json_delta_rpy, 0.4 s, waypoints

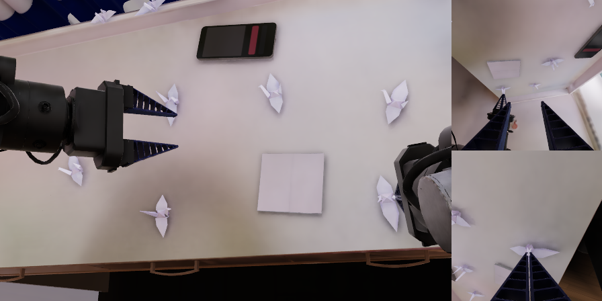R 304 -261 43, 27 17 -95, -95 -9 -29, 4. L 401 50 160, 11 -62 -78, 99 0 14, 47. Camera 139 -222 726, 35 29 -89, -1 -95 -31

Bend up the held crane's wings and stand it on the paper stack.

{"right": {"position": {"x": 21.3, "y": 48.1, "z": 52.6}, "rotation": {"roll": 5.3, "pitch": -1.5, "yaw": -0.9}, "grip": 0.01}, "left": {"position": {"x": 0.0, "y": 0.1, "z": -0.1}, "rotation": {"roll": -0.2, "pitch": 0.0, "yaw": 0.0}, "grip": 0.44}}
